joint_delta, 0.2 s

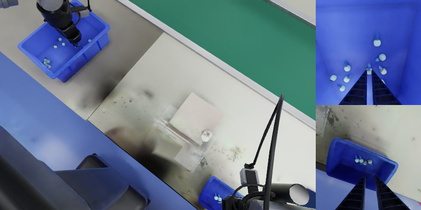R joints -27 -92 50 -109 -80 59 -89, 244 -428 82, 0 0 -100, 49 -87 0, 22. L joints -42 63 -48 -70 75 71 81, 371 404 27, 1 -1 -100, -9 -100 1, 11. Camera 196 -163 772, 23 17 -96, 61 -79 0

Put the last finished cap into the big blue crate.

R500500500500500500500501 L501499499501499499501494
